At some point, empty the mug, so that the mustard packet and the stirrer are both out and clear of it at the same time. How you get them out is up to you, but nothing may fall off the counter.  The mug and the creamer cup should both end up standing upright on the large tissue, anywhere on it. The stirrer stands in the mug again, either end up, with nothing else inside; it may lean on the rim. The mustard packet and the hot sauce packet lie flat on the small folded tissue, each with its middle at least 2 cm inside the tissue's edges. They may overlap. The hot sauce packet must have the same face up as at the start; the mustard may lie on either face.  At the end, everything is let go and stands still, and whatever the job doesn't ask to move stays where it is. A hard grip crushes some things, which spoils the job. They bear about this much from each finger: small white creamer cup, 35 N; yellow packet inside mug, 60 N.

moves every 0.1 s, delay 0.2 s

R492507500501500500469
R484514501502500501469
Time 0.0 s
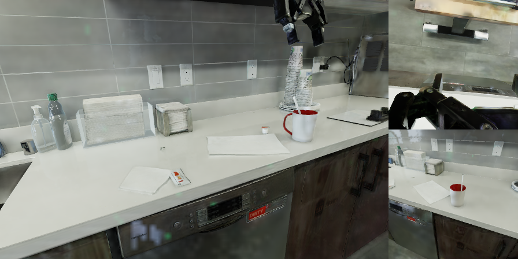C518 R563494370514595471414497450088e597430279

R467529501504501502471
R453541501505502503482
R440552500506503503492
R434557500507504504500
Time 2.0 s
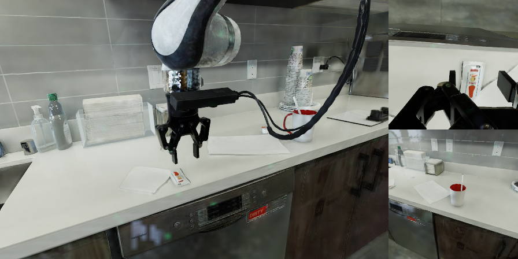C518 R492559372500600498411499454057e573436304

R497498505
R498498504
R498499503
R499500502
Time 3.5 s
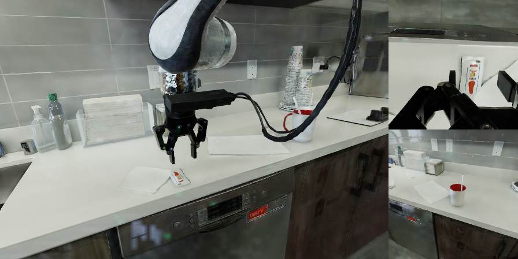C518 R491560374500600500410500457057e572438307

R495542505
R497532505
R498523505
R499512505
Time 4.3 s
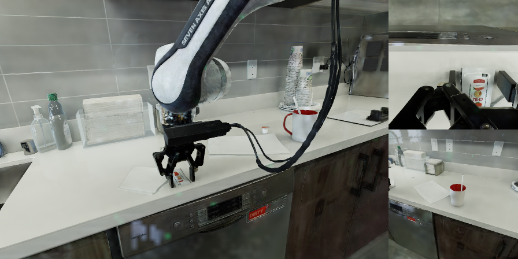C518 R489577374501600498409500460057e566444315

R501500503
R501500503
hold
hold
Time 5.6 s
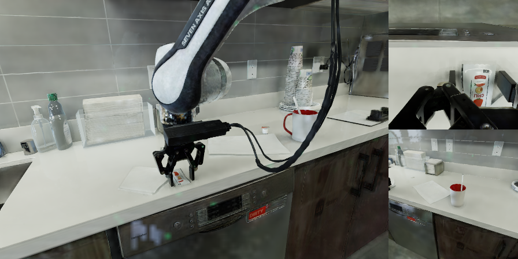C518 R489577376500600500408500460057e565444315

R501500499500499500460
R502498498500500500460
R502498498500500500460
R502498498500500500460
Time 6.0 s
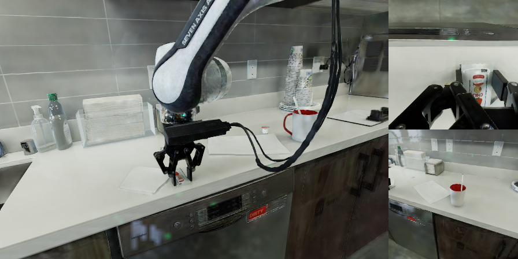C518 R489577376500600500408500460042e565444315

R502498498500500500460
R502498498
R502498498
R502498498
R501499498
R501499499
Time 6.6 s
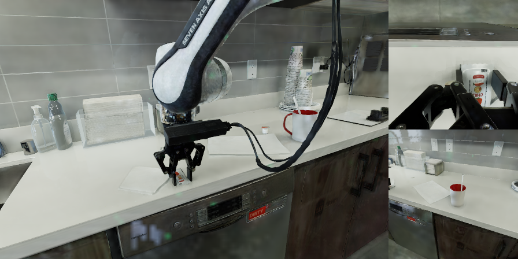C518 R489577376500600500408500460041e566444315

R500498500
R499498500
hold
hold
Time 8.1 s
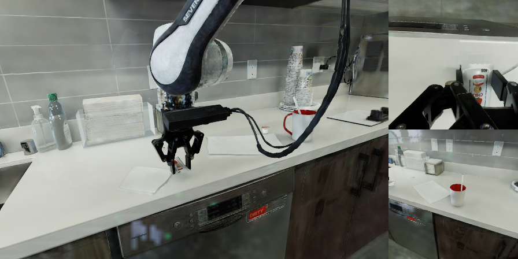C518 R488567376500600503411501454041e569440310

R478500502497453499490
R476503505497450499490
R475504507497448498490
R474505509497447498490
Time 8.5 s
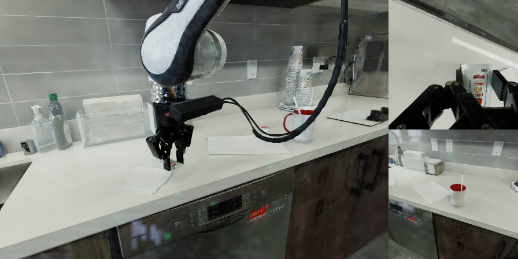C518 R483563374499600503436501424041e568440310

R474505510498448498490
R475505510498450498490
R478506510498457498490
R481506510498463499490
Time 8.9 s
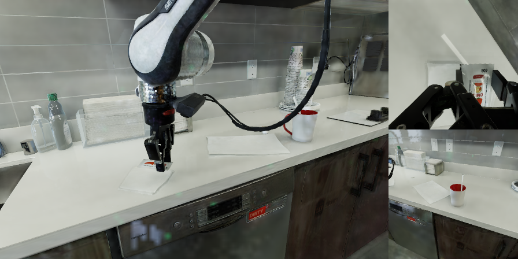C518 R477563374499600502481501402041e566443313

R486511509498473499490
R490515509498481499490
R494513508498488499490
R495510507498493499490
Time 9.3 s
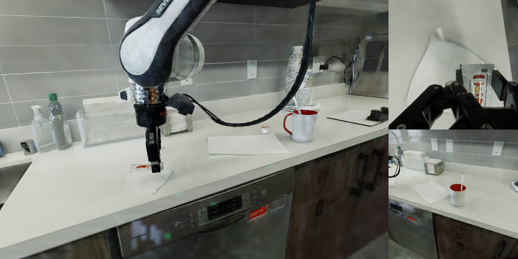C518 R472565375499600501515502401041e564446317

R495506507498495499490
R496503507499496500490
R496502507499497500490
R497502507499497500490
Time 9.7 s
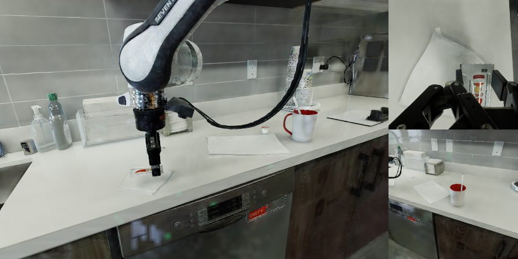C518 R472567375500600501520501402041e563447319

R497502506
R498503504
R499502502
hold
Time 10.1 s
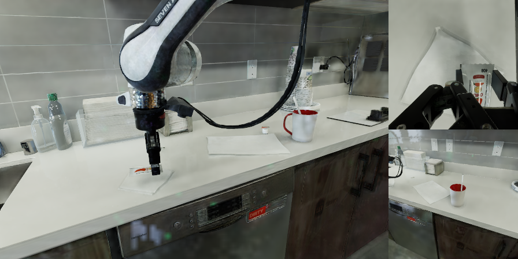C518 R471567376499600500523501403041e563448320

hold
hold
hold
hold
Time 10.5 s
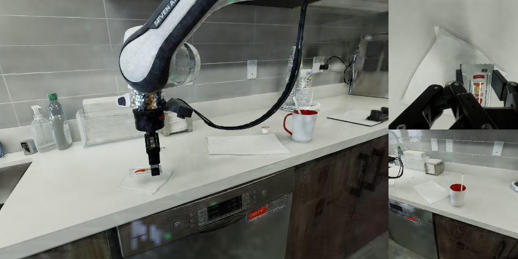C518 R471568377500600500523500403041e562449321

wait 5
R501506500
R500514500
R499519500
R498524501
R497521502
R495516502
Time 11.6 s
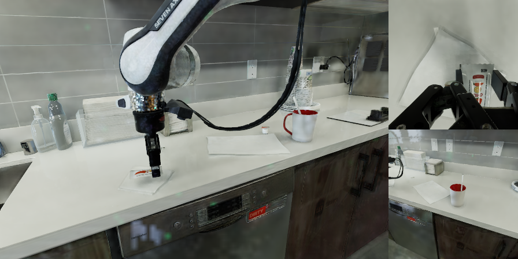C518 R471569376501600499524499403042e562449321

R494510503
R494506503
R493505503
R493505503
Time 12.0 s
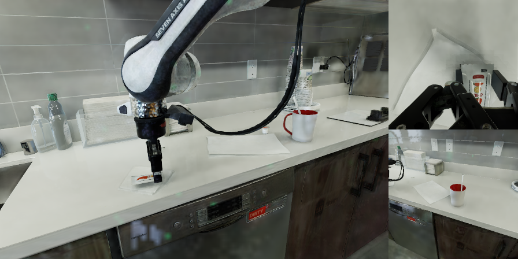C518 R472573376501600499525498403042e561451323

R495505502
R496505501
R498503500
hold
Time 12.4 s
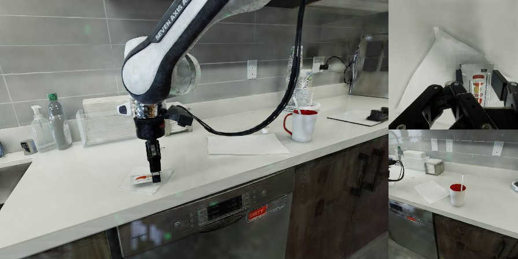C518 R471573377500600500524500403041e561451323

hold
hold
hold
R500499500500500499514
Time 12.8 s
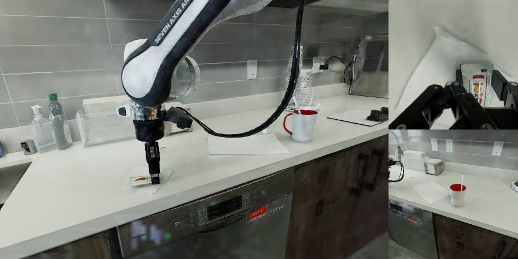C518 R470574377500600500523500403041e560451323

R500498500500500500512
R500498500500500500512
R500499500500500500507
hold
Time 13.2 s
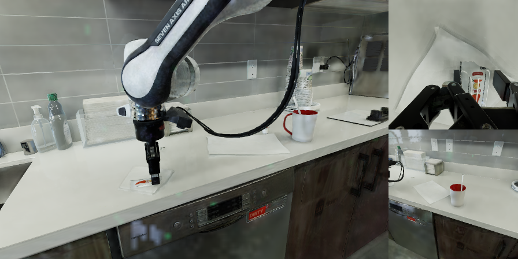C518 R470574377500600500523500403050e560451323

hold
hold
hold
hold
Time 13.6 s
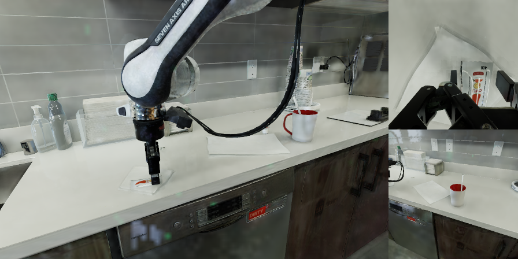C518 R470574377500600500523500403054e561451323

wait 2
R501488500
R502476501
R511461507500501499500
R520450513
R539450526498502497500
R553456537497502497500
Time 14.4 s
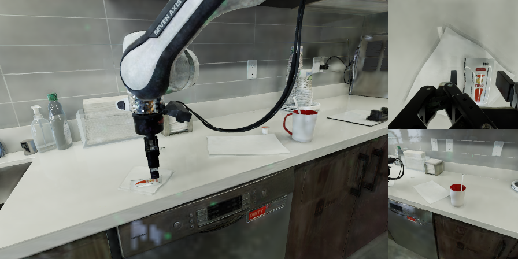C518 R470569379500600502522502403054e562450322

R565464547497502497500
R570470551497502497500
R570473552496502497500
R568473550496502497500
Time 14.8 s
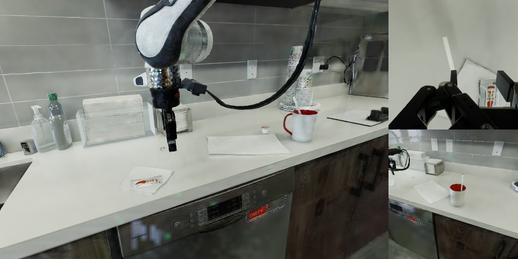C518 R485555392504600504518503402054e568445319

R566476550496502498500
R565479551496502498500
R566486552496502498500
R566491554496502498500
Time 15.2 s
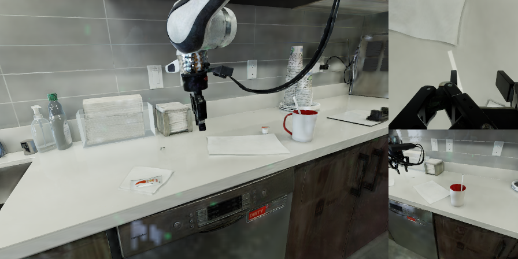C518 R507547410509599505514503401054e574443320

R565498556496501498500
R564503559496501498500
R564507561496501498500
R565508564497501497500
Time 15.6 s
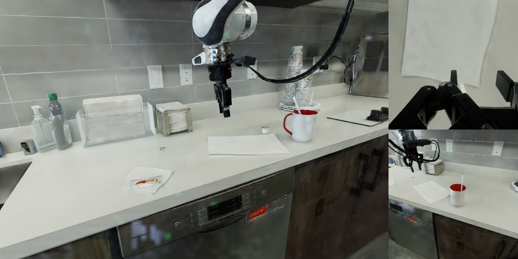C518 R529543427513599504509503400054e578445324

R566509565497501497500
R566509566497501497500
R564515565497501497500
R562521565497501497500
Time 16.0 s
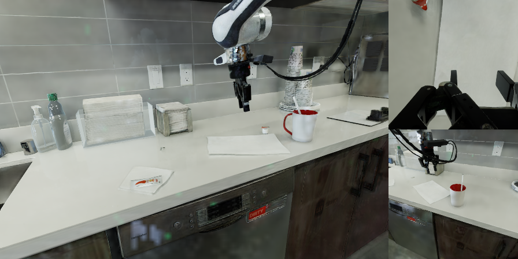C518 R550543444516599503505502400054e581451333

R551534556497500498500
R542545547497500498500
R528547532
R517543521498498500500
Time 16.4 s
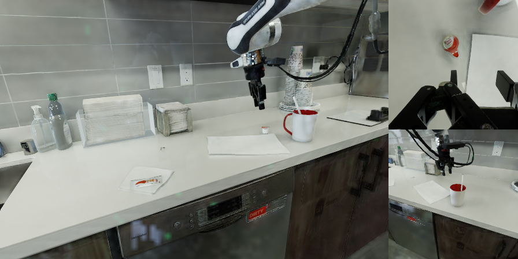C518 R569547460520598502501502400054e584461343

R508528512498497501500
R503515509499497502500
R501506508500497502500
R501503507500497502500
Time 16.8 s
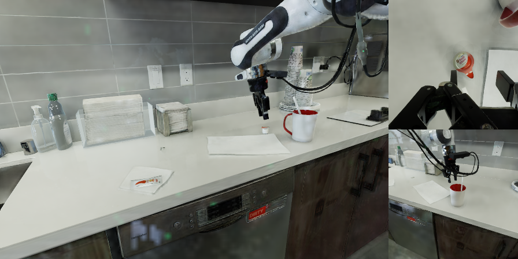C518 R575558465522597500500500400054e584470350

R502504505500497502500
R502506504499497502500
R502506504
R501506503
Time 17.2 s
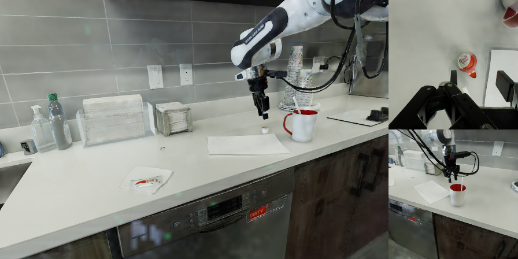C518 R575558466522598501501500400054e584471350

R499504502
R497502501
R496499501
R497498500
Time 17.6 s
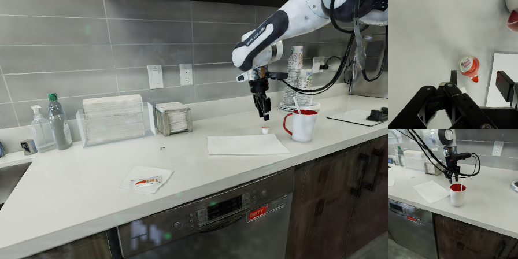C518 R576560467521598500503499400054e585472351

R498499499
hold
R500500498
hold
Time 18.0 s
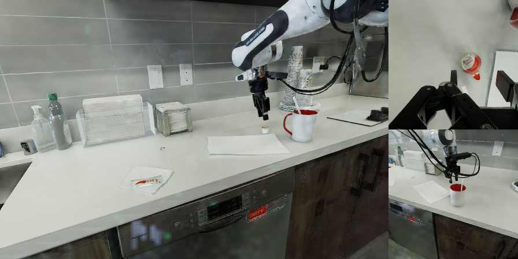C518 R575559467521598500503500400054e585473351

R500500498
R500500498
R500500498
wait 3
R503508500
R506515501
R509528502
R511538504
R510538505
R509534504
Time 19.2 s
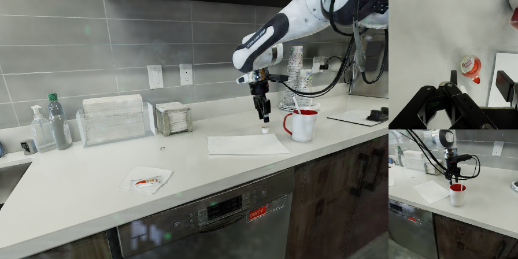C518 R576563467520598499502499400054e586474352

R506520504
R503509503
R502501503
R501498503
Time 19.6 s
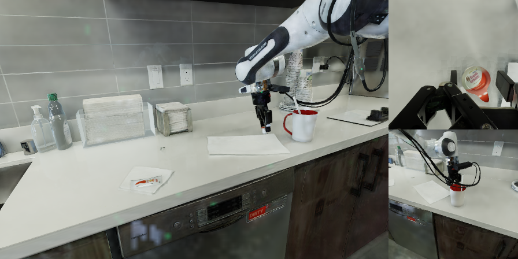C518 R579573467520598499502498400054e587477354

R501498503
R501499503
R502499502
R502499501
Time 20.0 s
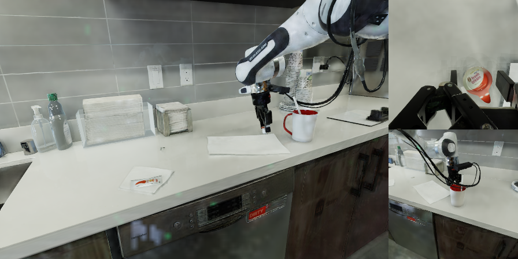C518 R578573468519598499502499400054e587478354

hold
hold
hold
hold
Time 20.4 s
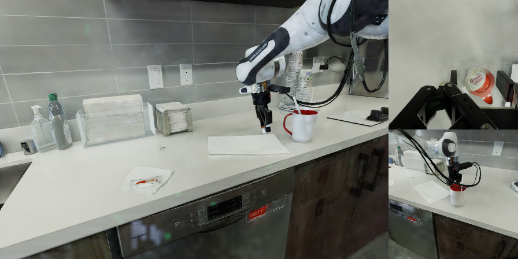C518 R579573468520598500502500400054e587478354

hold
hold
hold
hold
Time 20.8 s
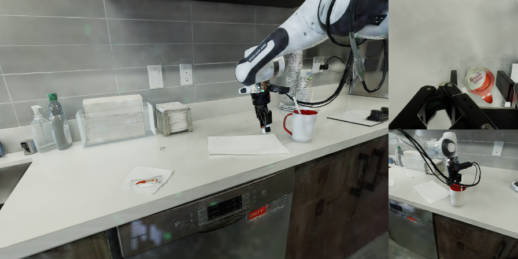C518 R579573468520598500502500400054e586478354

hold
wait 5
R499500500500500500476
R499500500500500500476
R499500500500500500478
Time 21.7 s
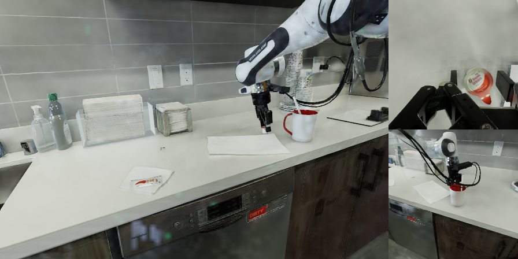C518 R579573468521598500503500400052e586477354

R499500500500500500488
hold
hold
hold
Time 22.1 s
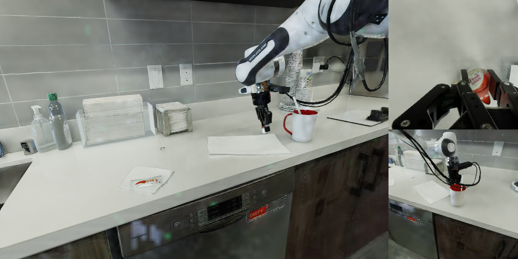C518 R579573468521598500503500400029e586477354

R499490500
R500481500
R498471494
R496465487
R491472468
R485480451
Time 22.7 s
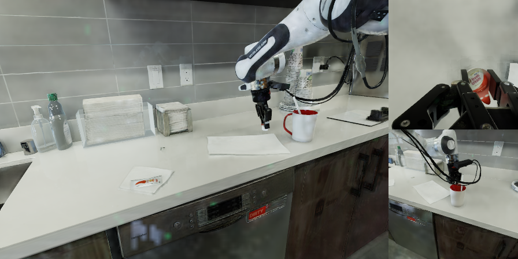C518 R579569469521598502503501400029e586475352

R482490439
R481496434
R486505444
R491512454
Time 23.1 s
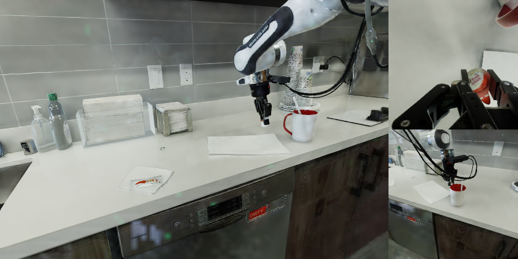C518 R574563459521598501504500400029e586465346

R497518471
R500523484
R502522493
R502520499
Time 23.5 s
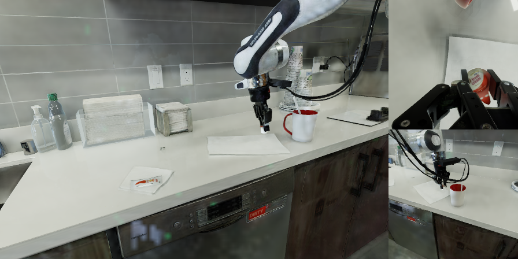C518 R571566447521598500505499400029e585456340

R502513502
R502508505501503500500
R502505506501503500500
R502503507501503500500
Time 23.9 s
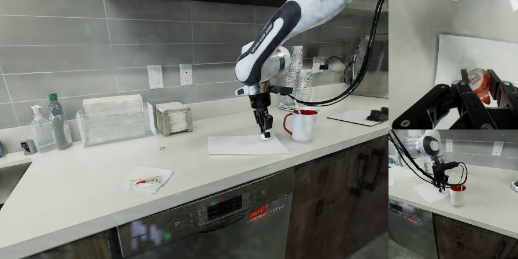C518 R570571444521598500505499400029e585456339

R502503507
R502503507
R501503507
R500503506
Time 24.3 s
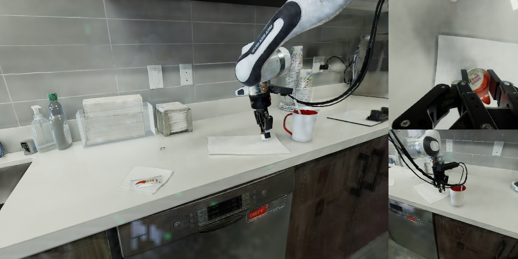C518 R571571444521598500504499400029e585456339

R500502506
R500500504
R500499503
hold
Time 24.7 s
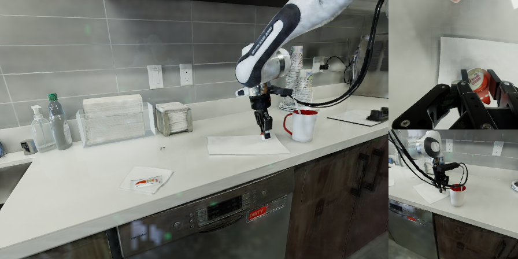C518 R571572445521598500502500400029e585457340

hold
R500499498
R500500497
R500500497
